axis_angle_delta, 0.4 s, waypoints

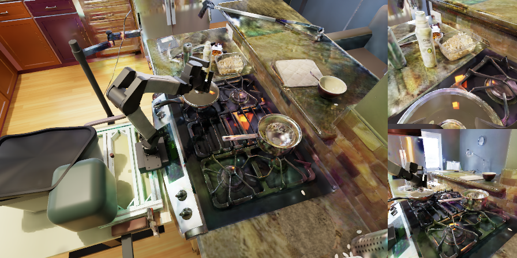R 321 232 137, 62 66 -43, 73 -68 1, 74. Camera 60 -525 865, 16 56 -81, 96 -28 0

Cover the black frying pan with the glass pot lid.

position: -4.3 -4.4 4.6; rotation: -0.67 0.74 -0.06 7.9; gripper: 7.4
